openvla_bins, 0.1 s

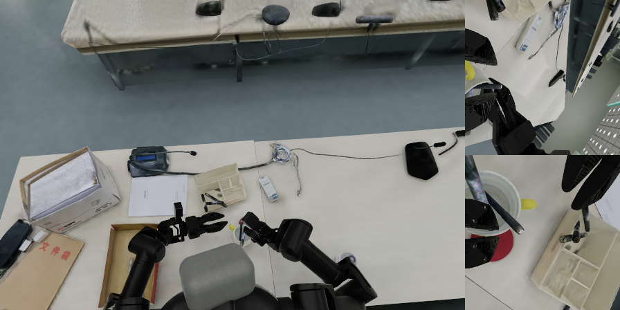R 67 323 1199, -37 4 93, 64 -72 28, 8. L -38 280 1151, 94 -16 31, 35 42 -84, 39. Camera 1323, -2 -48 -88

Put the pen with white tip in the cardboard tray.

128 128 128 128 128 128 0 133 133 130 125 128 130 106
